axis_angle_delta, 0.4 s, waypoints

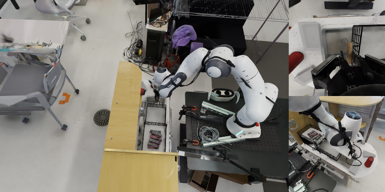R 571 -195 95, 2 13 -99, -2 99 13, 29. Camera 572 594 1469, 6 -51 -86, -99 -12 0

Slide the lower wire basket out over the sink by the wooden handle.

position: -0.6 -3.1 -0.5; rotation: 0.39 0.82 0.42 1.8; gripper: 2.8
